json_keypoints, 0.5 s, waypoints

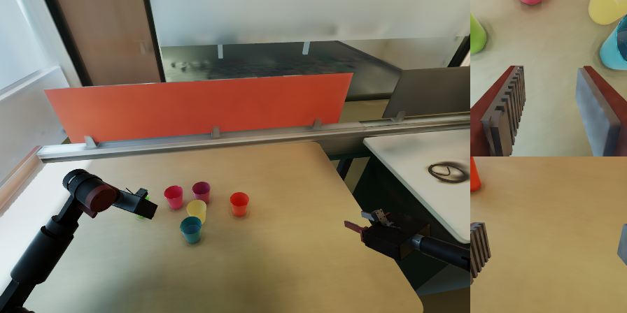R 520 -377 192, 75 43 -51, 48 -88 -2, 70. L 560 290 182, 42 -16 -90, -35 -94 0, 27. Base. Camera 102 -2 783, 78 1 -63, 0 -100 0
{"right": {"points": [430.0, -428.4, 252.9, 498.3, -337.9, 193.1, 541.6, -416.8, 190.9]}, "left": {"points": [509.7, 308.3, 289.3, 551.3, 267.5, 181.8, 568.0, 311.9, 181.9]}, "base": [0.0, 0.0, 0.000]}

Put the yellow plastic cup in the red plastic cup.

{"right": {"points": [429.9, -428.2, 252.8, 498.2, -337.7, 193.0, 541.5, -416.6, 190.9]}, "left": {"points": [509.6, 308.3, 289.4, 551.5, 268.2, 181.9, 567.6, 311.0, 181.9]}, "base": [24.5, -6.6, -0.012]}
